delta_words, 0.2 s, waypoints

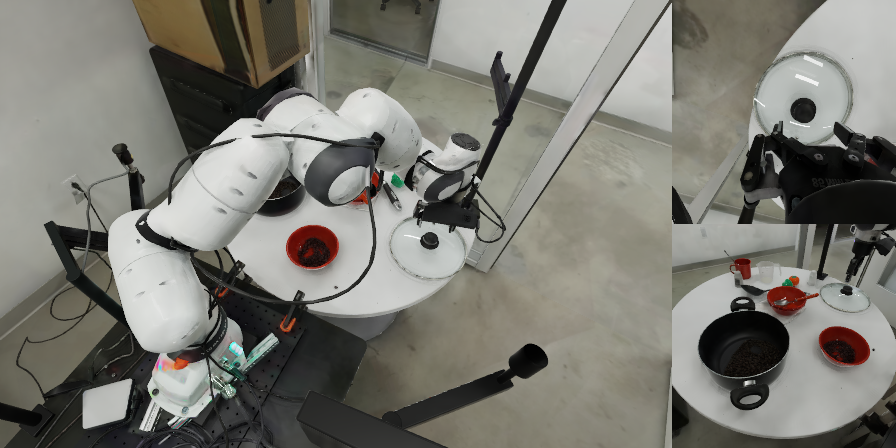R 299 883 650, -1 100 0, -98 0 22, 88. Camera 979, 0 80 60, 100 0 0

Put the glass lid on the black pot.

R left 2 down 39 near 5 tipaway 0
